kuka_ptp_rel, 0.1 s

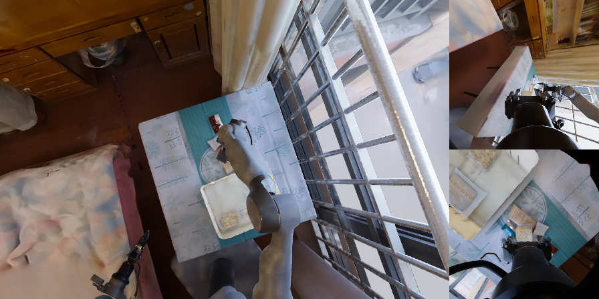R joints -119 -58 28 74 37 27 -37, 500 -447 57, 0 -1 -100, 89 45 -1, 80. L joints 32 -20 22 -120 -151 21 -15, 416 48 156, 38 -82 -43, 18 -39 90, 46. Camera 413 -333 1361, 7 -6 -100, -62 -79 1

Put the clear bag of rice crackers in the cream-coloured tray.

R: PTP_REL {A1 -0.49, A2 0.07, A3 0.26, A4 -0.20, A5 -0.18, A6 -0.14, A7 0.09}
R: GRIP(80.0)
L: GRIP(46.0)
